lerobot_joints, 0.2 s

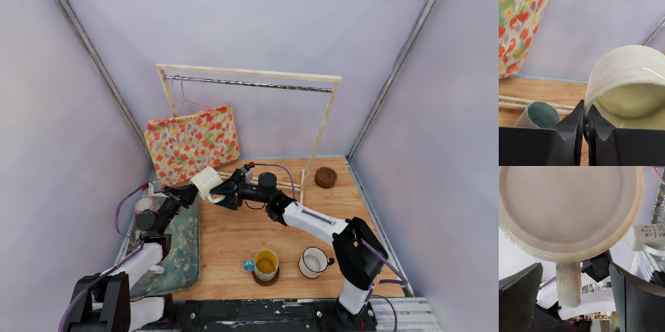R joints 40 105 73 31 -37 88, 313 126 300, 23 97 -2, 1 -2 -100, 69. L joints 1 76 27 68 30 -41, 372 210 283, 83 -48 29, -56 -66 50, 6. Camera -55 1 873, 66 1 -75, -1 -100 -3
{"right_j1.pos": 39.8, "right_j2.pos": 105.1, "right_j3.pos": 73.1, "right_j4.pos": 30.7, "right_j5.pos": -36.6, "right_j6.pos": 88.3, "right_grip.pos": 76, "left_j1.pos": 1.4, "left_j2.pos": 76.5, "left_j3.pos": 27.2, "left_j4.pos": 68.4, "left_j5.pos": 30.5, "left_j6.pos": -40.9, "left_grip.pos": 6}

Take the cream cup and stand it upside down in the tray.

{"right_j1.pos": 40.0, "right_j2.pos": 106.7, "right_j3.pos": 75.7, "right_j4.pos": 30.2, "right_j5.pos": -36.5, "right_j6.pos": 86.9, "right_grip.pos": 78, "left_j1.pos": 1.4, "left_j2.pos": 76.5, "left_j3.pos": 27.2, "left_j4.pos": 68.4, "left_j5.pos": 30.5, "left_j6.pos": -40.8, "left_grip.pos": 0}
